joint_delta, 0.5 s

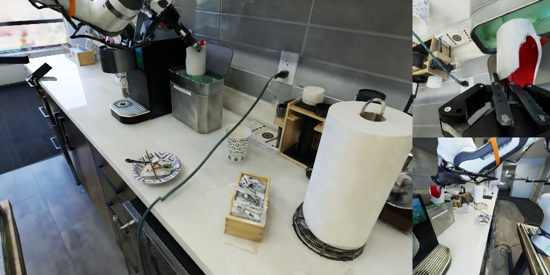R joints 51 22 -42 -96 -21 150 54, 777 144 329, 67 -23 -70, 38 92 6, 9. Camera 254 -579 520, 52 67 -53, 79 -61 1

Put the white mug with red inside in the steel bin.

R459551529564523502440491
